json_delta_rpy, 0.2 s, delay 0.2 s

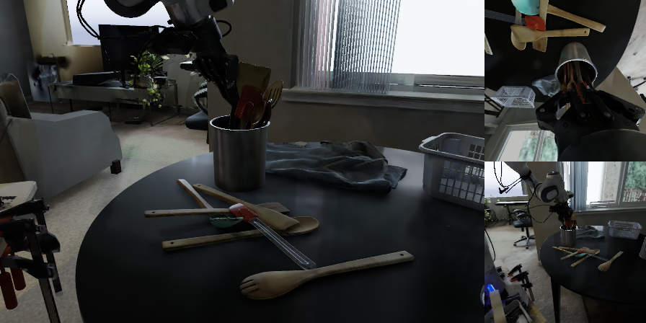R 616 88 234, 42 15 -89, -44 90 -6, 17. Camera 417 -732 373, 26 90 -34, 96 -27 0

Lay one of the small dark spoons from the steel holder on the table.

{"arm": {"position": {"x": 13.7, "y": 4.7, "z": -26.7}}}
